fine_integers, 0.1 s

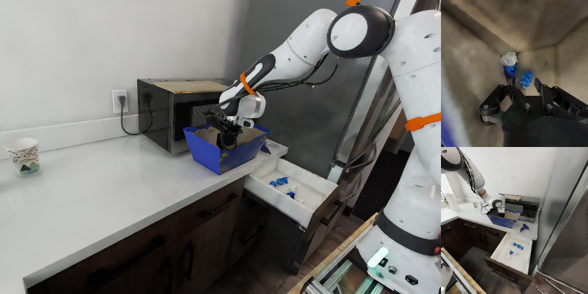R 628 97 38, -1 13 -99, 100 -2 -2, 55. Camera -27 661 496, 70 -57 -43, -58 -80 13
62775,9686,3833,-21729,-21216,-1214,5476

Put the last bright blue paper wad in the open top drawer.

63612,10166,1572,-22121,-21069,-1318,5506
